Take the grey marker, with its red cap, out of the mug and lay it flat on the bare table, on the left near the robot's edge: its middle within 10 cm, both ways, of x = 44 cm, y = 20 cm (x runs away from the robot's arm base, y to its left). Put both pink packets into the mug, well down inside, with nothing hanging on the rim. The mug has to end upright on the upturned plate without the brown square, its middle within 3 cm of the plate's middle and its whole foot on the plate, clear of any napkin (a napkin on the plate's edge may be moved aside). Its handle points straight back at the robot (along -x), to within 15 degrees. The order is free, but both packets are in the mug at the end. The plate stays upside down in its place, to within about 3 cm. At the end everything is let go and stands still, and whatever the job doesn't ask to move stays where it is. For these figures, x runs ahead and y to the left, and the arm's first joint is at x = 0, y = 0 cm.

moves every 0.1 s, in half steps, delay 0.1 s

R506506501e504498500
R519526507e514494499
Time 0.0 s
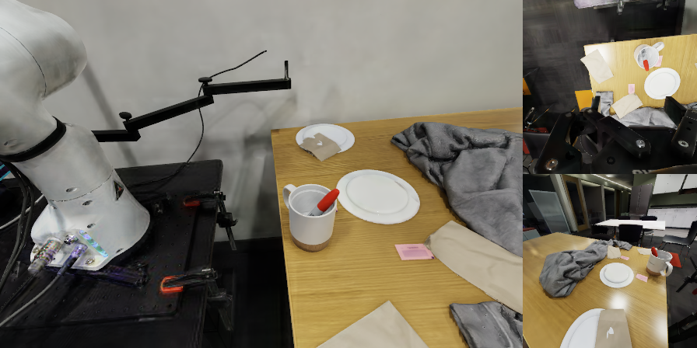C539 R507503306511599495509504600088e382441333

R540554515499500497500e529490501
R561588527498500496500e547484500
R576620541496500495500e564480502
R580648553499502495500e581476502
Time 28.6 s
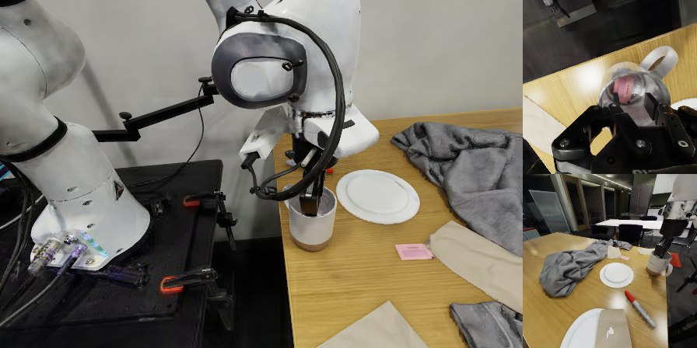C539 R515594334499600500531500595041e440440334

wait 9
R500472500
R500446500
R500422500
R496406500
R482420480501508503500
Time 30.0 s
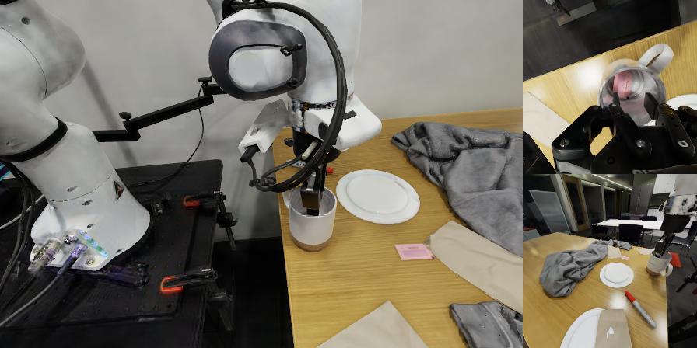C539 R516588334501600499531500595041e435439334

R470438461501518503500
R459474447501526503500
R455500443502528504500
R464526459502520504500
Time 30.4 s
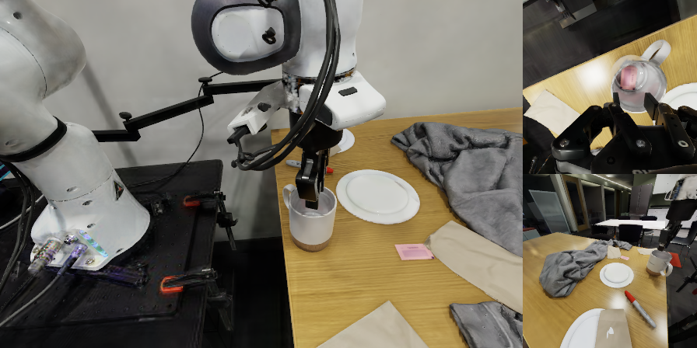C539 R512582328501600499541500591041e428437333

R478536478501512503500
R491540495502506501500
R498540499
R503538499
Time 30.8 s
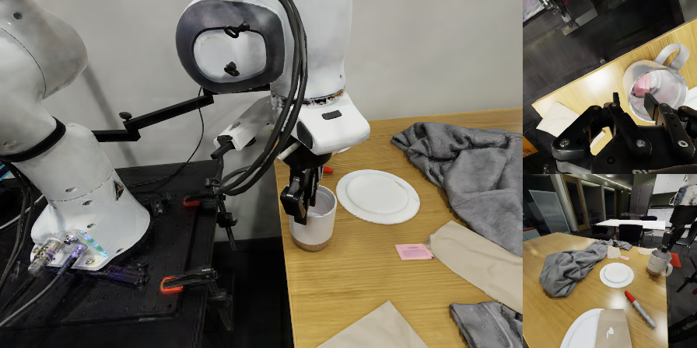C539 R509587325500600499545500589041e429437332

R503532499
R503528499
R505524499
R505520499
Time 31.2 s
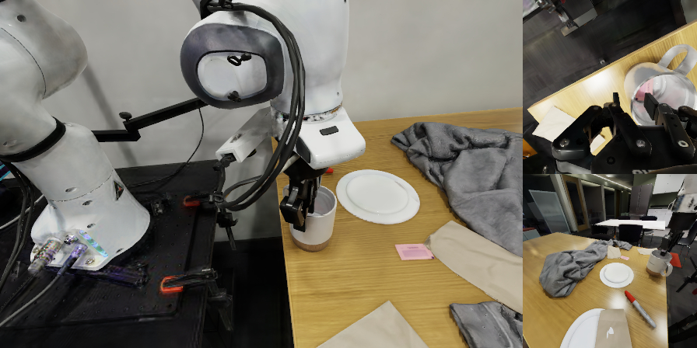C539 R509591325500600500545500589041e434438332

R505518499
R505516499
R505512499
R505510499
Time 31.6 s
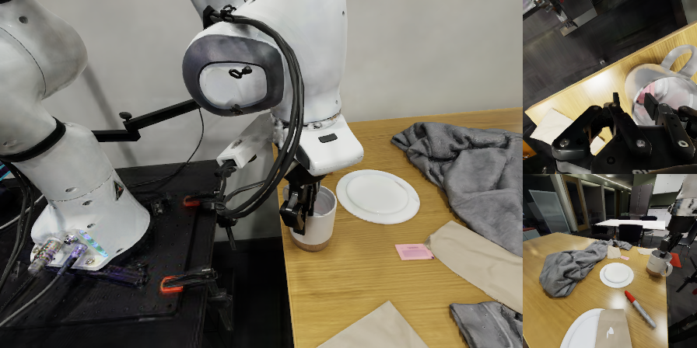C539 R509593325500600500545500589041e436439332

R507506497500502500460
R507504497500502500460
R507504497500502500461
R505502499502500501471
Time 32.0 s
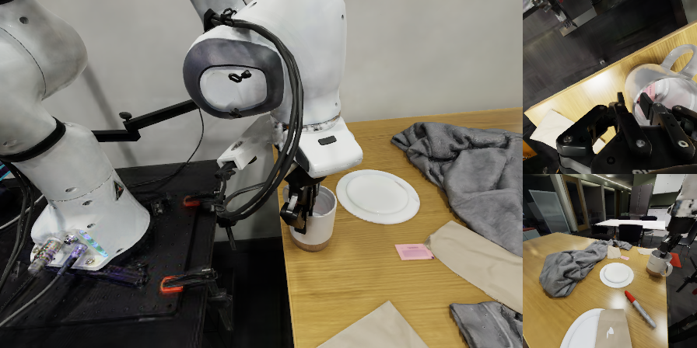C539 R509594325500600500545500589020e436439332

R505502499502500501480
R505502499502500501489
R503504499501500503492
R503504499501500503493
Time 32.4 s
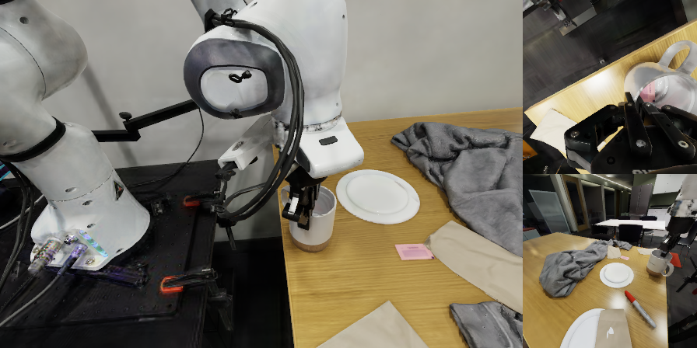C539 R510594325501600500546500589008e437439332

R502504501501500503493
hold
R499504502
R496504502
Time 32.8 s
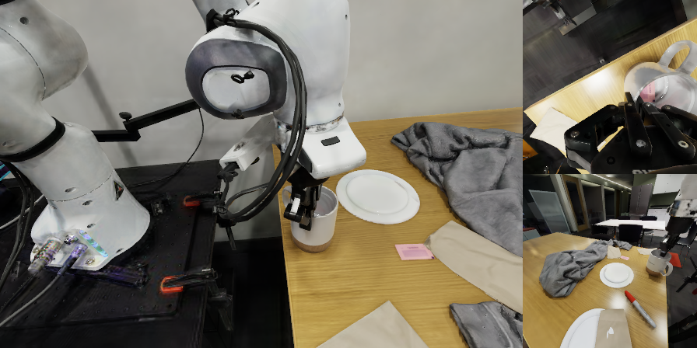C539 R510594324501600500546500589008e437439332

R496504502
R496504502
R496504502
R496504502
R496504502
R496504502
R496504502
R496504502
R495504504
R515470514501482503493
R534438525501466503493
R554426538502458501493
R572418543501458498493
R570424542501462498493
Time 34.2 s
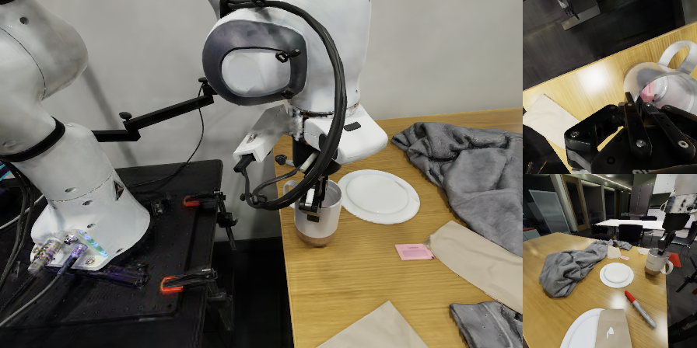C539 R517589328499600500530501595007e437439332

R572432548501462498493
R575442550501462498493
R573452549501464498493
R577462551501462498493
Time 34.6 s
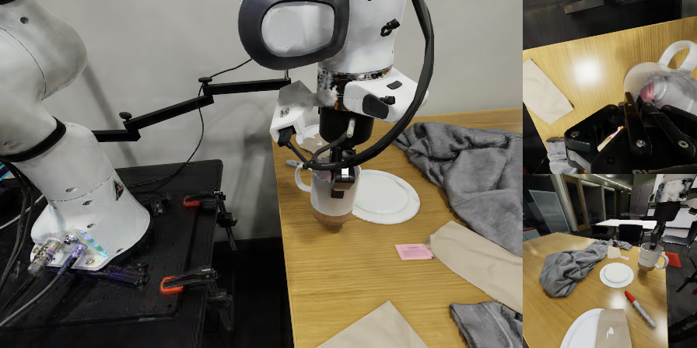C539 R527581334500600499512501599007e438440334

R581470551502460501493
R580472549502462501493
R585478549500462500493
R589480549500462500493
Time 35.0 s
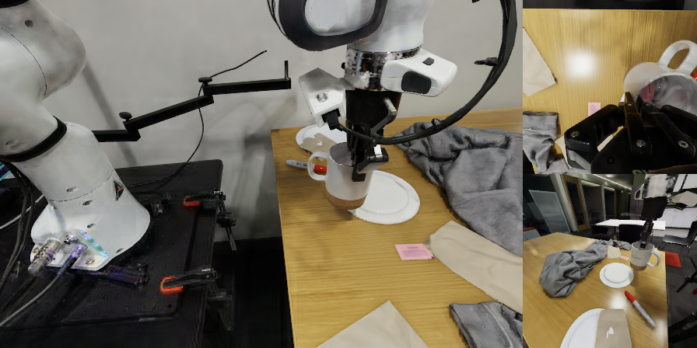C539 R538580341500600500493500600007e445442335

R585482549500464500493
R588490548498462499493
R589496547498460499493
R585500542497460501493
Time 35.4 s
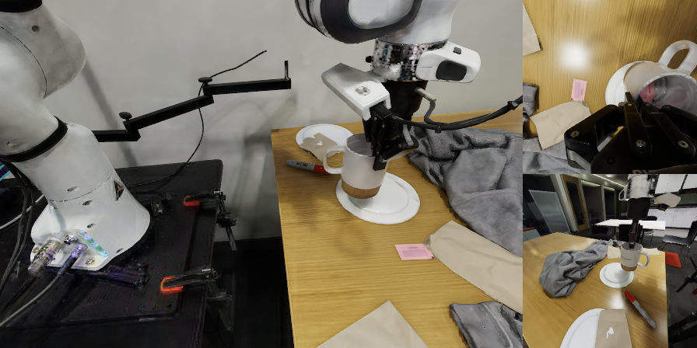C539 R549580348500600501476499597007e453447335

R574512535497462501493
R562518528496466500493
R550520521497470498493
R541514518497474498493
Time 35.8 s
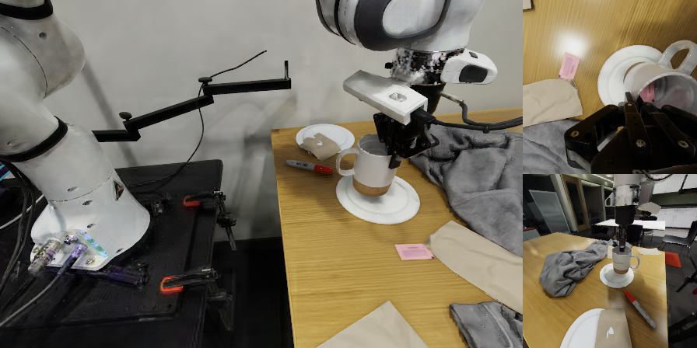C539 R558586353499600502460498592007e462452336

R536506514497478498493
R532496512496484495493
R525492508496488495493
R519490507496492495493
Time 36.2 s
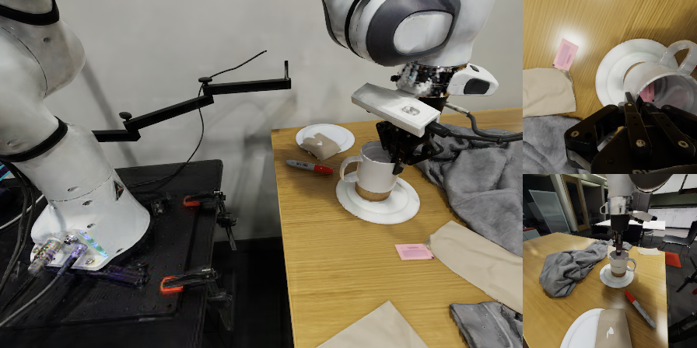C539 R561591354498600502454498589007e466456336

R516492505496494495493
R513492506496494495493
R511496504496494495493
R511500504496494495493
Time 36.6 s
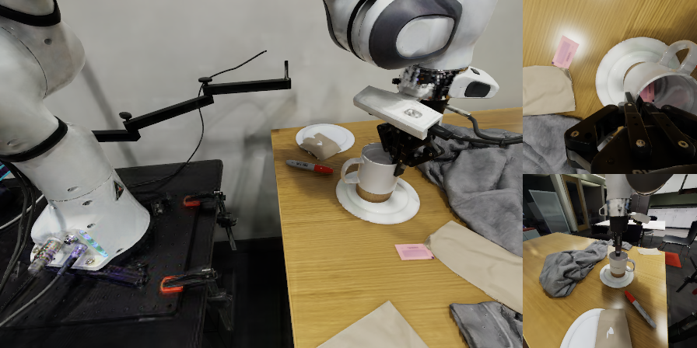C539 R561591354498600502454498589007e467457336

R511500504496494495526
R511500504496496495526
R511500504496496495525
R511496504496496495517
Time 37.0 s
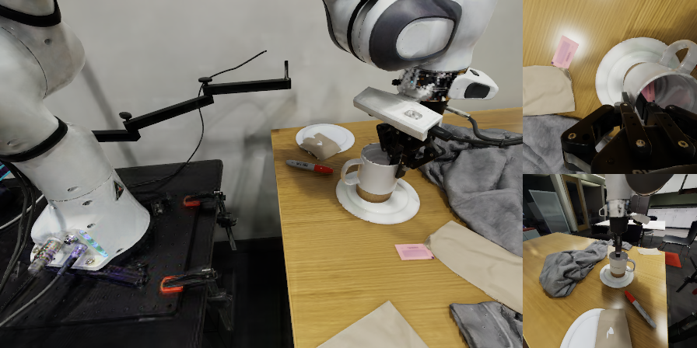C539 R561592354497600502453497588025e468457336

R511490504496496495508
R511488504497496493500
R510488503496496495500
R503492499
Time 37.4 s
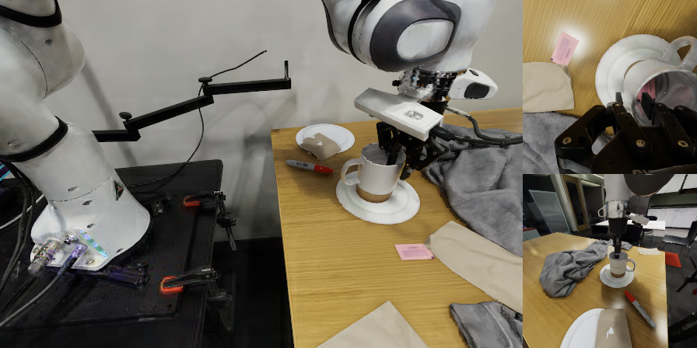C539 R563592355499600501451499587034e468458336

R500494496
R499494495
R497494493
R498494496
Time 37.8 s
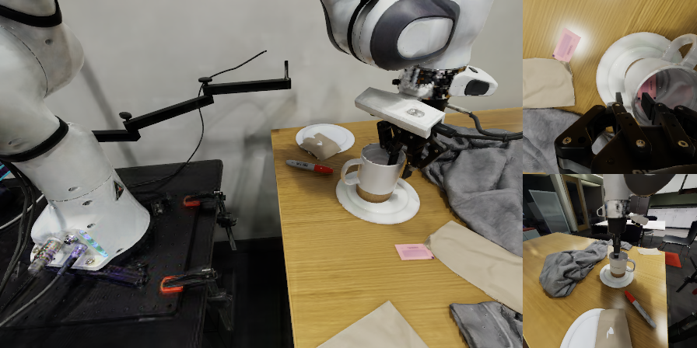C539 R563592355500600500451500587034e468458337

R497496498
R495498501
R495500501
R493500500
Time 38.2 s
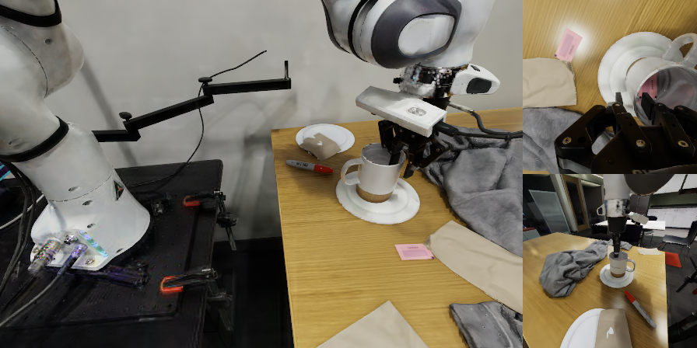C539 R563591355500600500451500587034e468458337

R494500499
R494500499
R494500499
R494500499
R496500500
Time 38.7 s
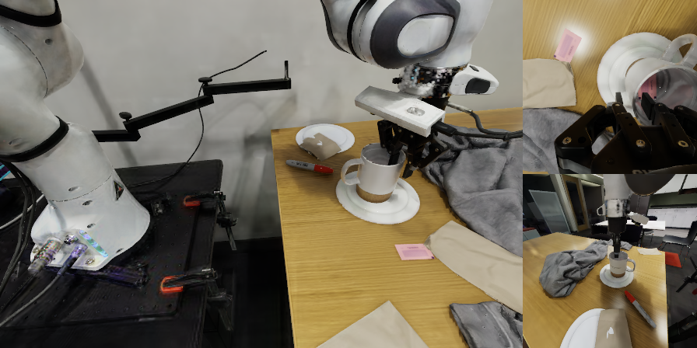C539 R563591355500600500451500587034e468457337

hold
hold
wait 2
R501454498
R501406498
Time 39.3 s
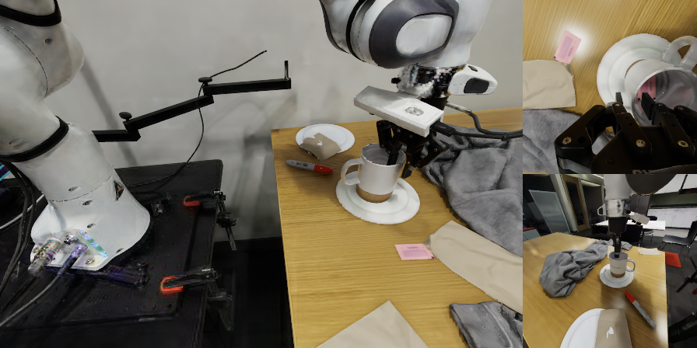C539 R563591355500600499451500587034e466456337

R497410470503510495512
R495428443504518489512
R489464426507522488510
R486506419508526486500
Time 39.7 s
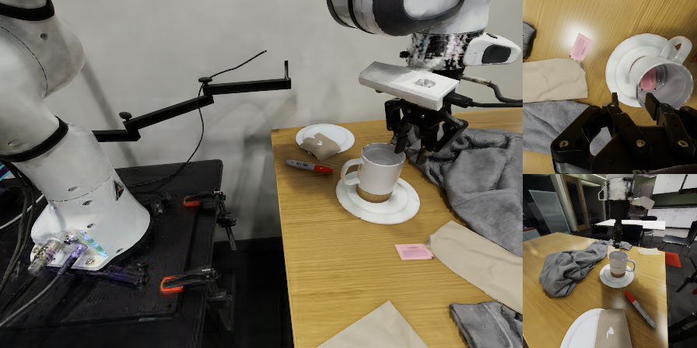C539 R563578348505600498456503590046e461452335

R488534423510528483500
R490548431510528483500
R494562440510528483500
R498568445510528480500
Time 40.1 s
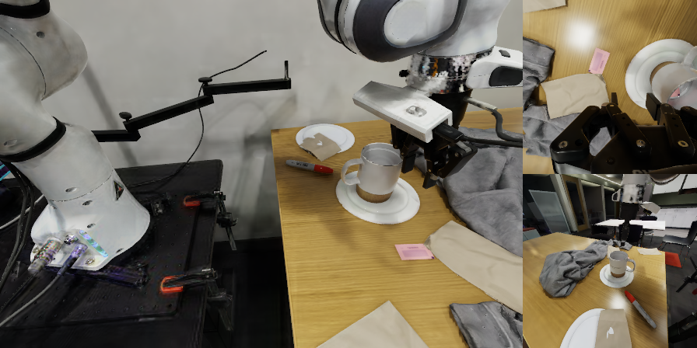C539 R561583335512599500469504595046e459450332

R503574453510526480500
R506586459509528482500
R508592463509528482500
R511592469509526482500
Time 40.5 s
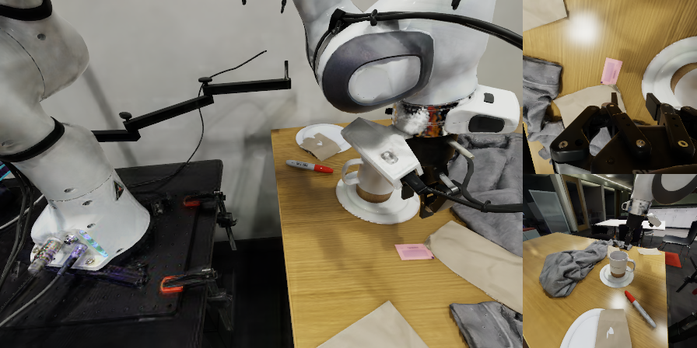C539 R560593328522598500482504598046e462453330

R512572479507520485500
R513564482504518489500
R514554485504516489500
R514548488504516489500
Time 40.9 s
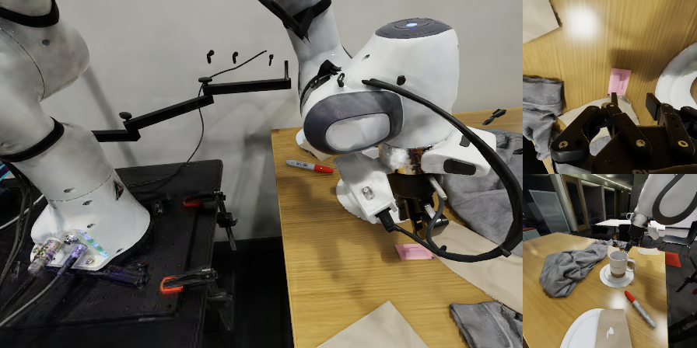C539 R560603325527596500491502600046e468458328

R513546489505514491500
R511542490504512493500
R511538490504510493500
R513534489502510492500
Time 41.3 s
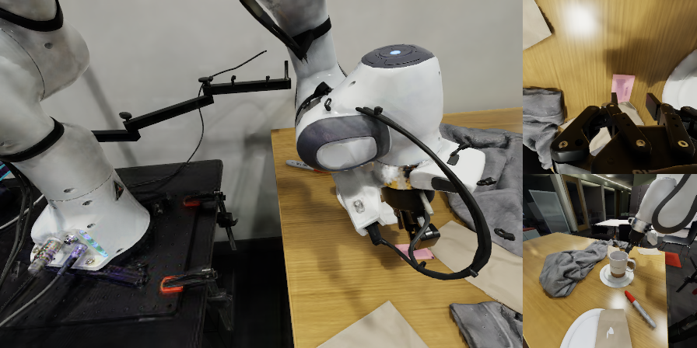C539 R560608324530595500496501600046e471461328

R513532489502510492500
R511532490503510495500
R511530490503508495500
R512524491502506497500
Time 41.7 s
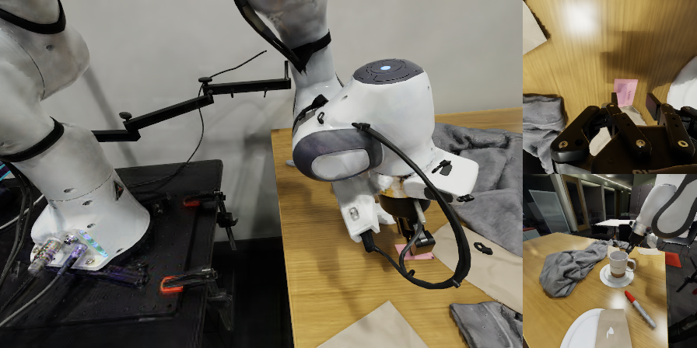C539 R560611324532595500499501600046e473463327

R512518491502506497500
R513514494502504497500
R513512494
R513514494
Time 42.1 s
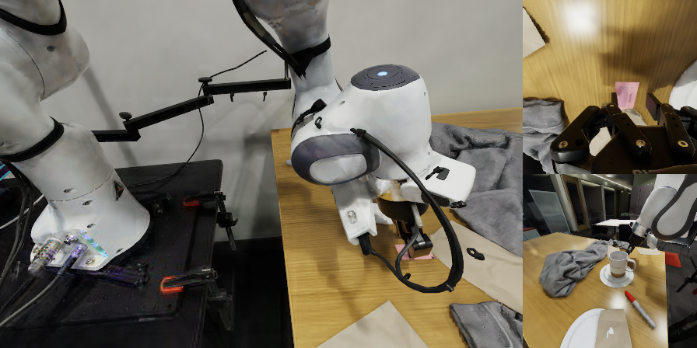C539 R560611323533595499500501600046e473464327

R513514494
R512512496
R513510498
R511506502
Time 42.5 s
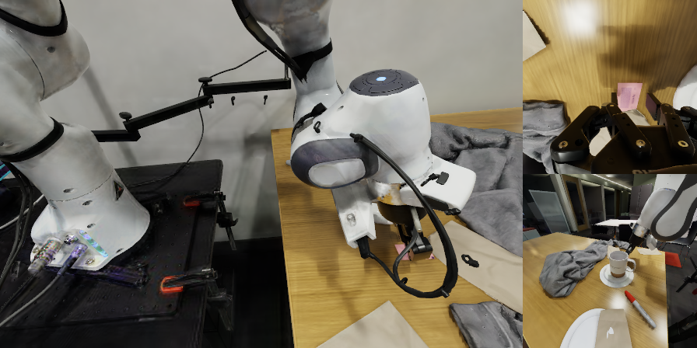C539 R561613322533594499502500600046e474465327

R508502502
R503500502
hold
hold
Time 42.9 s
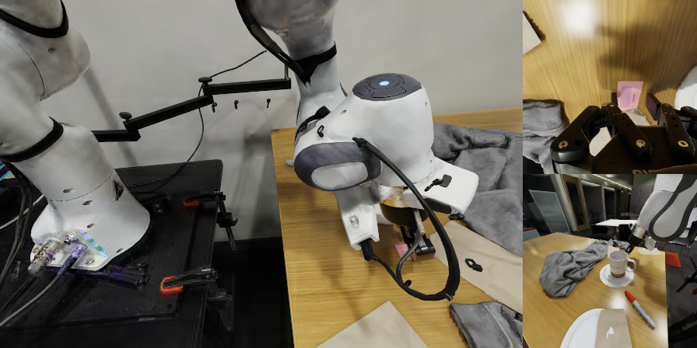C539 R562613323534594500501500600046e475466326

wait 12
R498504499
R497510498
R497516498
R498522496
R498526496
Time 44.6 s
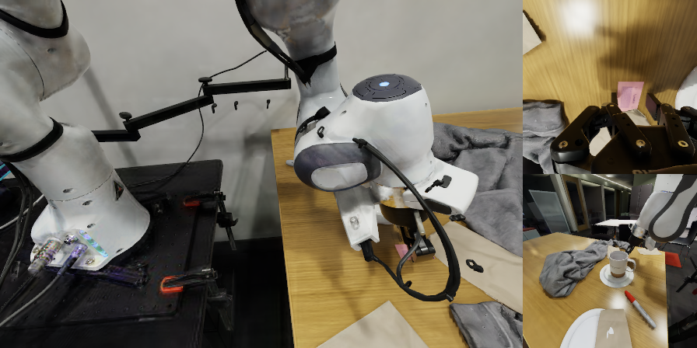C539 R561614322533594500501500600046e475466326

R500526496
R504524498
R500500500
hold
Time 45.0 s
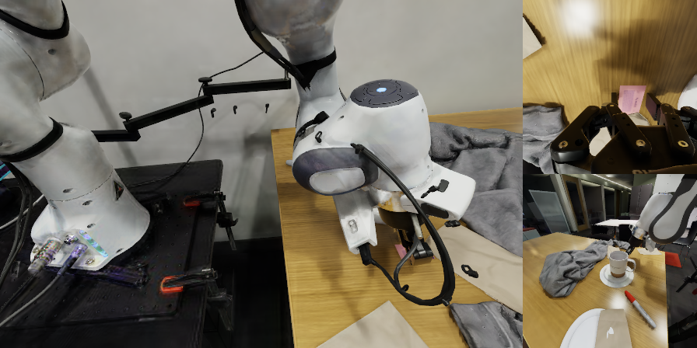C539 R561615322534594500502500600046e476467326

hold
hold
R500500500500500500488
R500500500500500500488
R500500500500500500490
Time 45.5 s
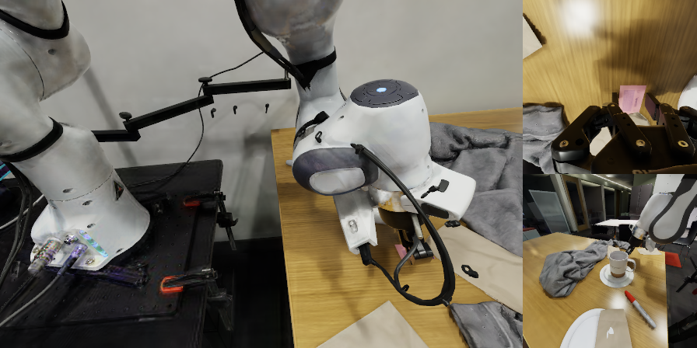C539 R561615322534594500502500600034e476467326

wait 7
R483490501
R467478501
R467438513500500507500
R474398524499500513500
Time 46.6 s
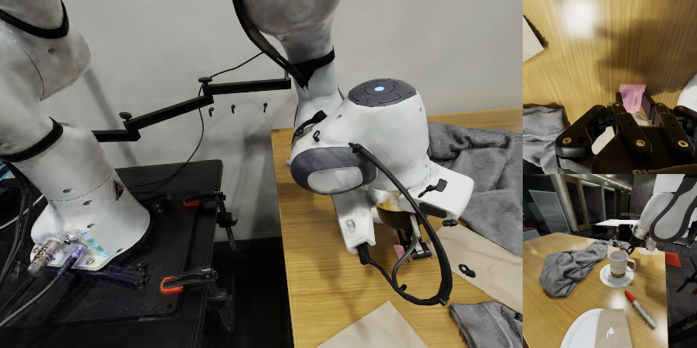C539 R559614322533594500502500600034e473464327

R484366542500500519500
R489346554499502521500
R486346569501504522500
R484356577500504523500
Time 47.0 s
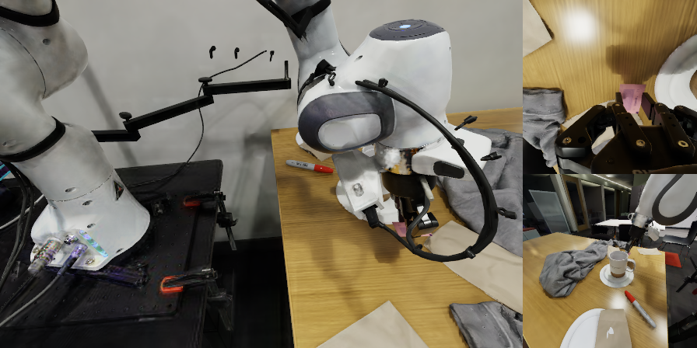C539 R558596329524597501500499600034e463454331

R486376585498504522500
R492390591497504521500
R496416591498504520500
R499438586497506517500
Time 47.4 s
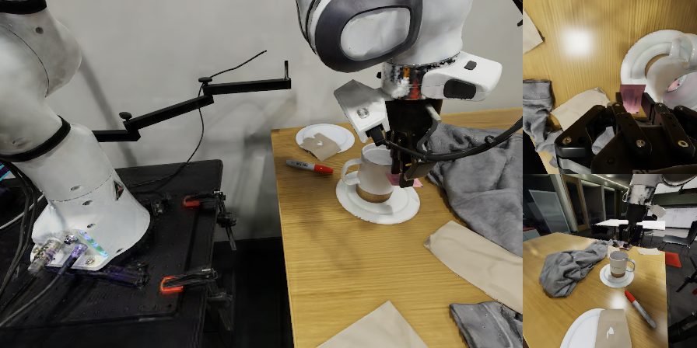C539 R555580344512599501499499600034e453447337

R504456575496506514500
R507470551496504511500
R507486542497504510500
R510496538498504508500
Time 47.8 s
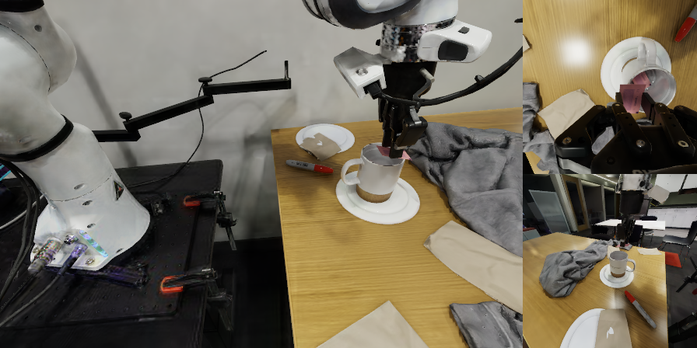C539 R554575353506600501500499600034e452446340

R510504538498504508500
R512508538496504507500
R514508534497504505500
R516506531497504505500
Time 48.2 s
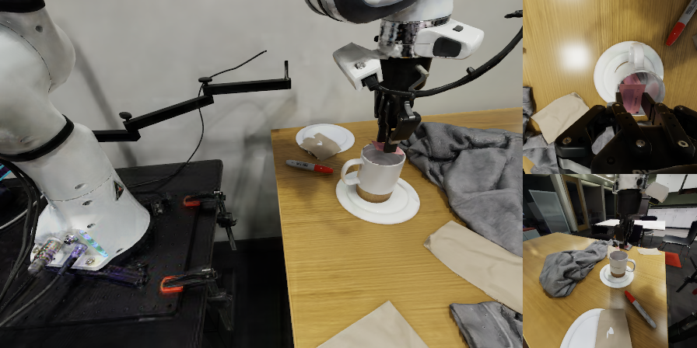C539 R554576358503600501500499600034e453447341

R517504526497504505500
R515504525497504505500
R515504525497504505500
R514502523
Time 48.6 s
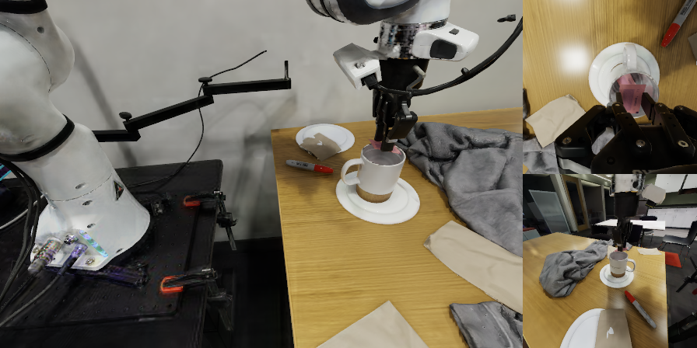C539 R554577361501600501500499600034e454448342

R515500518
R515498514
R513496510
R513496510
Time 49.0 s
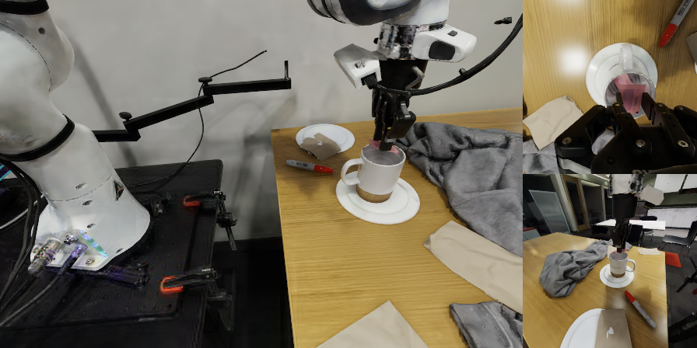C539 R554578362500600501501499600034e455448342

R512496507
R509498505
R504500500
hold
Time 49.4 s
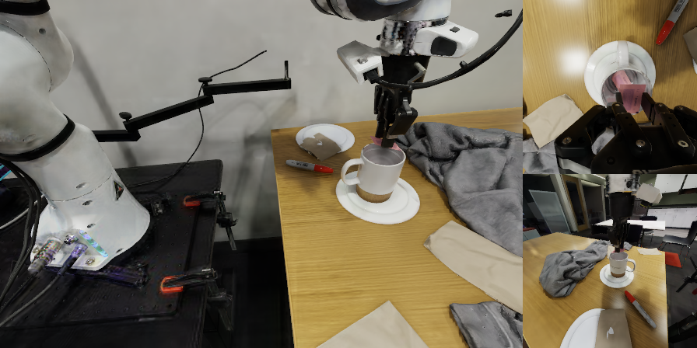C539 R555577364499600500502500600034e456449343

R500500496
R499500495
hold
hold
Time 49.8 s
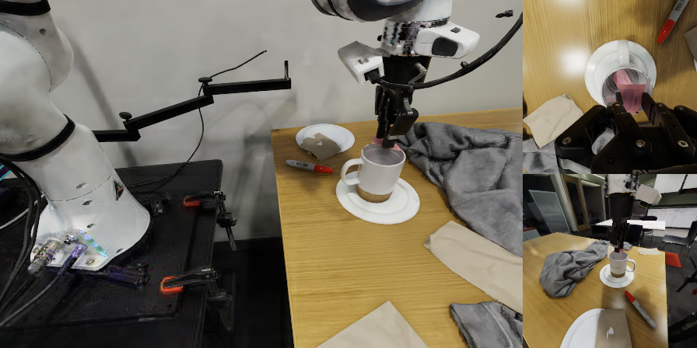C539 R556577363499600500502500600034e457449343

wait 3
R497522501
R497542501
R497554501
R502548501
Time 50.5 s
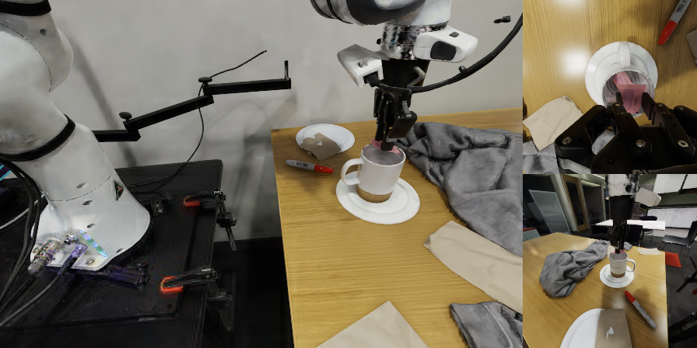C539 R555581363498600499502501600034e458450343

R504544500
R506536501501498494500
R506532501501500494500
R506528501501500494500
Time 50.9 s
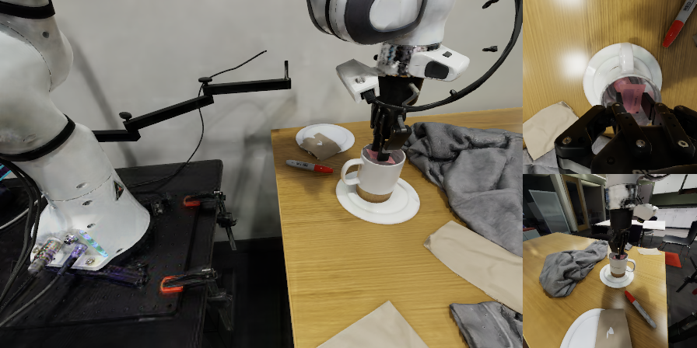C539 R555586363497600499502501600034e461452344

R504526500
R504526500
R504522500
R504520500
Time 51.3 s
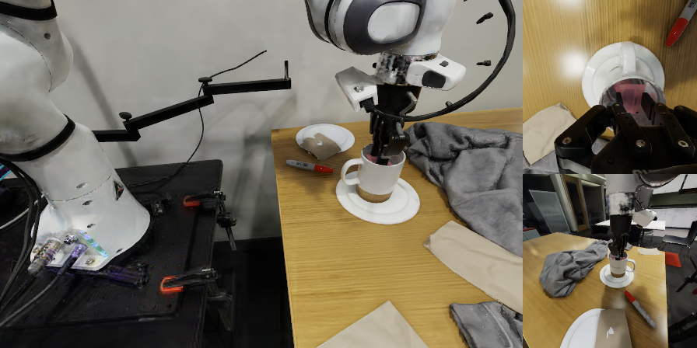C539 R555590363497600499502501600034e462454344

R504516500
R504514500
R504510500
R504508500501500494507
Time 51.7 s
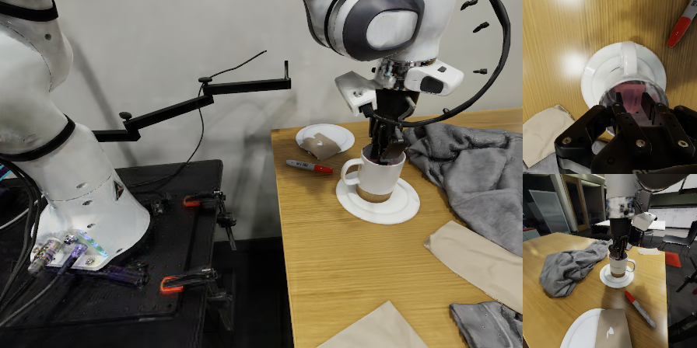C539 R555591363497600499502501600034e463454344

R504506500501500494507
R504506500500500496506
R500506500
hold
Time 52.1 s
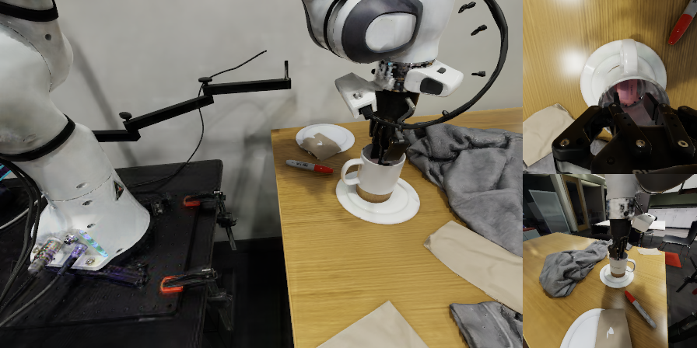C539 R555592363499600499502501600041e463455344

hold
hold
hold
hold
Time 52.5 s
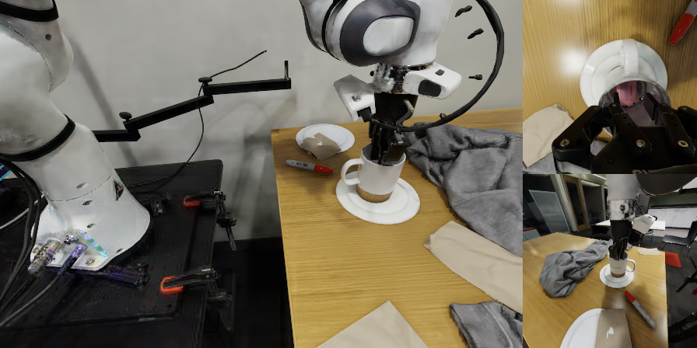C539 R555592363500600499502501600041e463454344

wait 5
R500448500
R501400498
R501360498500500500540
R499336497501500503540
R495376497501500503540
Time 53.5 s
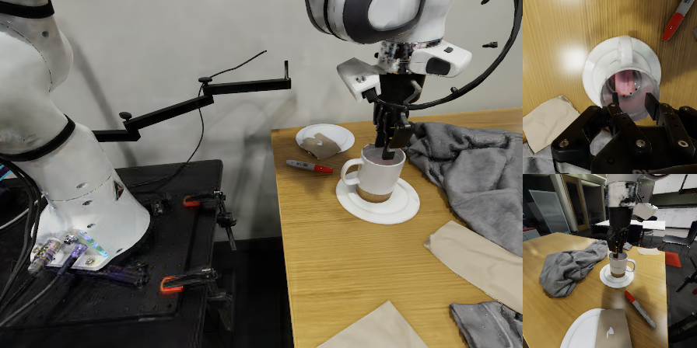C539 R557578363501600500502500600052e458450343

R490426497500500504536
R489472498500498504528
R489498498500498507519
R489504498500498507511
